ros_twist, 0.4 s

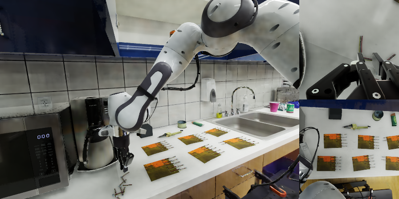R 474 409 46, 0 0 -100, -92 -39 0, 20. Camera -46 487 424, 91 -39 -13, -40 -91 -5

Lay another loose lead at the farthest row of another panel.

twist: {linear: {x: -0.005, y: 0.023, z: 0.000}, angular: {x: 0.00, y: 0.00, z: 0.00}}
gripper: {position: 0.020}
